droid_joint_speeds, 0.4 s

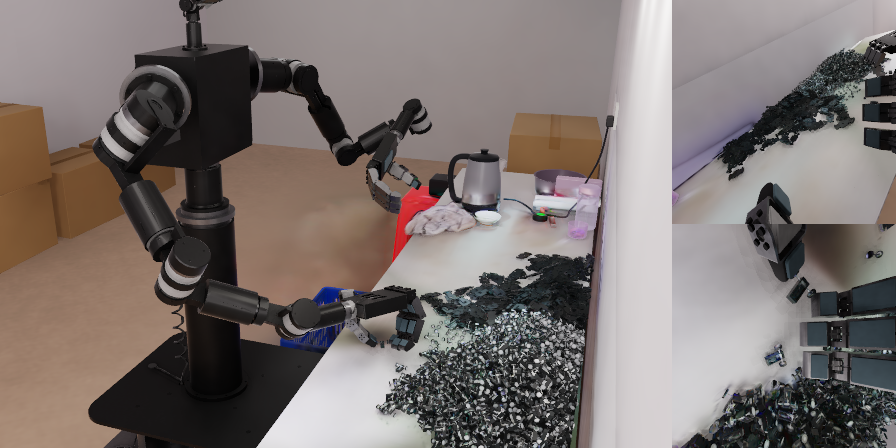R joints 134 -47 -157 -55 17 -28 24, 517 -178 30, 12 -9 -99, -97 -24 -10, 23, tips -109 -69 128, -104 -105 126, -72 -113 125, -49 -132 118. L joints -83 -44 -144 93 -99 -135 -28, 421 437 234, 94 0 -35, 1 -100 3, 114, tips -112 41 144, -161 175 130, -136 197 130, -109 215 121. Camera 932 -1682 907, -32 88 -34, 94 34 0

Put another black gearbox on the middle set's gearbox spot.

[-0.82, -0.40, 0.98, -0.44, 0.20, 0.54, -1.07, 0.81, 0.000, 0.000, 0.000, 0.000, 0.000, 0.000, 0.000, 0.000, 0.000, 0.000, 0.000, 0.000, 0.00, 0.00, 0.00, 0.00, 0.00, 0.00, 0.00, 0.00, 0.000, 0.000, 0.000, 0.000, 0.000, 0.000, 0.000, 0.000, 0.000, 0.000, 0.000, 0.000]
